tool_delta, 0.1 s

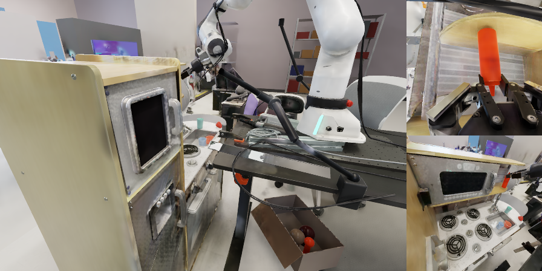R -151 130 1120, -85 52 1, 1 4 -100, 32. Camera 469, 0 40 92, 100 0 0

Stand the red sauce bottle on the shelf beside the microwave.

R507496503502502500468
